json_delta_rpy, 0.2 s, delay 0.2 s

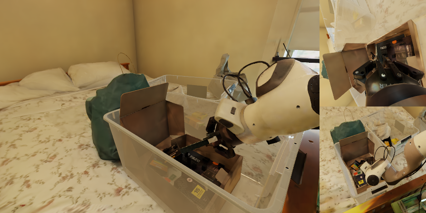R 386 366 101, 65 -21 -73, -69 23 -68, 18. Camera 168 783 441, 68 -60 -42, -66 -75 -1

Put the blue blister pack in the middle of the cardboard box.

{"arm": {"position": {"x": -1.2, "y": -1.3, "z": -4.2}, "grip": 0.05}}
